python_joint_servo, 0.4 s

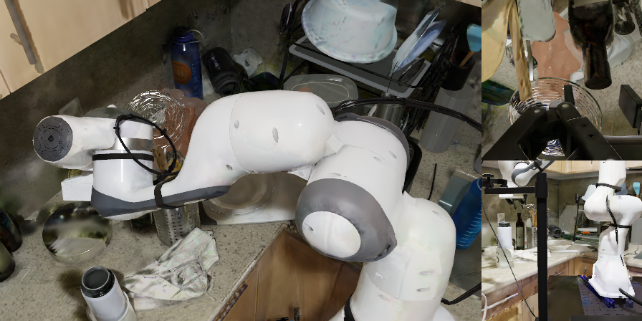R joints 13 11 49 -109 -54 122 91, 440 496 458, 63 -6 -77, 8 100 -2, 46. Camera -274 239 1206, 68 -1 -73, -2 -100 0
arm.servo_j([0.220, 0.190, 0.860, -1.910, -0.948, 2.124, 1.591])
arm.gripper.move(0.046)

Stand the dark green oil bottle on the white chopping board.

arm.servo_j([0.254, 0.330, 0.798, -1.867, -1.058, 2.163, 1.652])
